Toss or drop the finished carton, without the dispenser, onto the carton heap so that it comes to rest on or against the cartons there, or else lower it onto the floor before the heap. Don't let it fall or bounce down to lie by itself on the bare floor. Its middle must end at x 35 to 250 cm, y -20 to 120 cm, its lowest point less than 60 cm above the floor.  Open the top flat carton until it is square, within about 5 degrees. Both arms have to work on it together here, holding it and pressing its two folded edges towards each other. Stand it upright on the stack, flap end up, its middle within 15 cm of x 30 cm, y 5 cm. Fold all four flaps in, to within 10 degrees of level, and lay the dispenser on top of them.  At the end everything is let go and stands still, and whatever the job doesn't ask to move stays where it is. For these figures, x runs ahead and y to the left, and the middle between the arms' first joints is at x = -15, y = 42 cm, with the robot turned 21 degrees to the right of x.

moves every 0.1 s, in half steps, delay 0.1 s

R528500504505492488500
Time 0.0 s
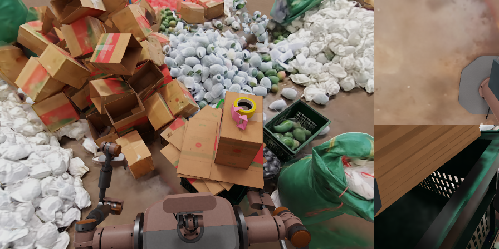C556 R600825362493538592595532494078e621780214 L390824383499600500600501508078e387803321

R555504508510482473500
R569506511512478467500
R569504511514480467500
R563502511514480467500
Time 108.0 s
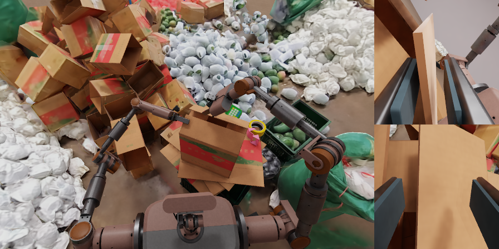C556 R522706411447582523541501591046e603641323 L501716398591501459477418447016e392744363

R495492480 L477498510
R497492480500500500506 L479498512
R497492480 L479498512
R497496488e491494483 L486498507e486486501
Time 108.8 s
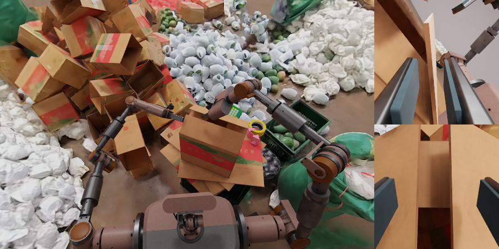C556 R521704404447582522540501592055e602638317 L494716401591501460477418447016e388741362

R500498494500500500505 L488492505500500500510
R500498496 L490490507
R500498496 L492492505
L492492505500500498512
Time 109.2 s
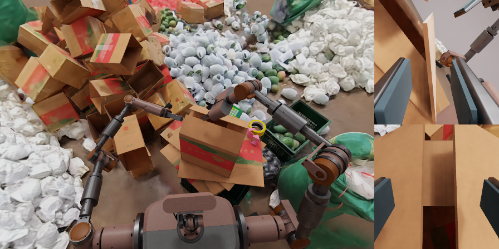C556 R521703403448582522540501592060e602638316 L492715402591501459478418447026e388740363

L492492503500500498512
L494492502
R500500498 L494492502
L496494504
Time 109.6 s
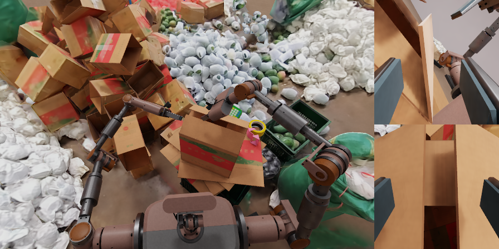C556 R521703403448582522540501592060e602638315 L491714402591501459477418448038e388739363

L496494504
L496494502
L496494502500500500512
L496494502500500500512
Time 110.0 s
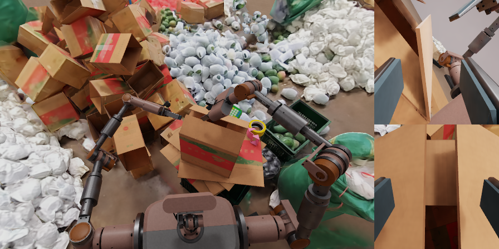C556 R521703403448582522540501592060e602638315 L490713403591501459477418448042e388738363

L496494502
R500500498 L496494502
L496494502
L498496502
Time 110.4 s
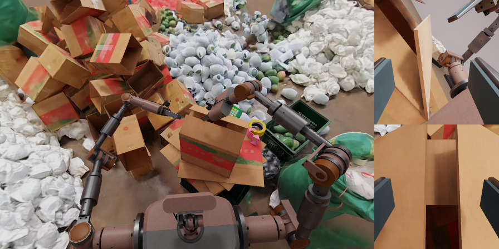C556 R521704403448582522540501592060e602638315 L489713403591501459477418448050e388737363

L496494502
L496494502
R500500498 L496494500
L496494500
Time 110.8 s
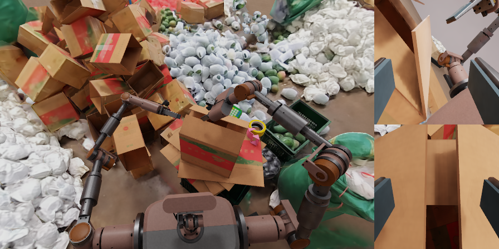C556 R521704402448582522540501592060e602638315 L489712403591501459477418448050e388737363

L498496502
hold
hold
hold
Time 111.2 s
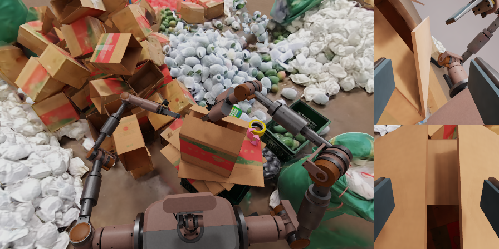C556 R521704402448582522540501592060e602638315 L488712404591501459478418448050e387736363

hold
R502524500
R504548500
R506560500
R506560502
R506560500
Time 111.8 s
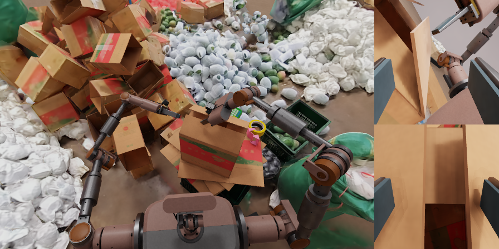C556 R521712402448582523540500592060e603638315 L488712404591501459477418448050e387736363

R506560500
R504544500
R502528500
R500512500
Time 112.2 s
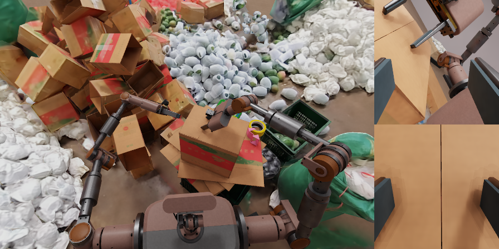C556 R522722402448582523540500592060e603639318 L488712404591501459477418448050e387736363

hold
R500454500500500500495
R500410498500500500495
R498432502
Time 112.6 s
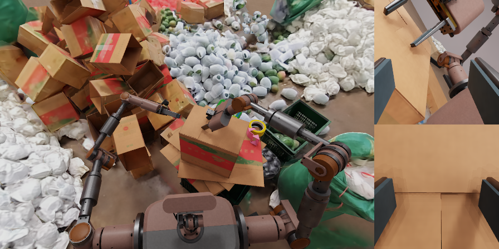C556 R522718402448583522540501591057e603638318 L488712404591501459477418448050e387736363

R498476502e489496489
Re489498493
hold
hold
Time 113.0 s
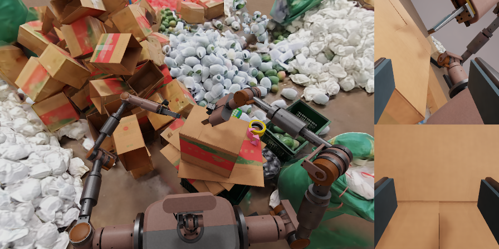C556 R522711402447582523541501591056e602638315 L488712404591501459477418448050e387736363

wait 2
R530500504500496504500
R559498508500492506500
R573498513499494508500
R547500509
